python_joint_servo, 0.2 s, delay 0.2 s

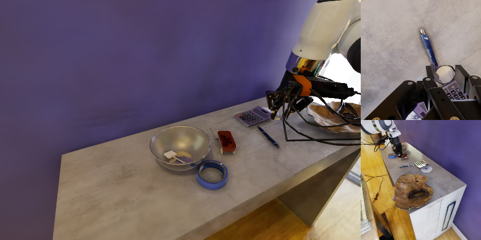R joints 31 10 -7 -148 -21 165 85, 431 195 118, 16 -5 -99, 64 77 6, 35. Camera 143 754 443, 74 -42 -53, -51 -86 -3
arm.servo_j([0.539, 0.179, -0.119, -2.579, -0.371, 2.875, 1.482])
arm.gripper.move(0.035)

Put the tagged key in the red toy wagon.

arm.servo_j([0.723, 0.431, -0.081, -2.173, -0.427, 2.677, 1.583])
arm.gripper.move(0.022)
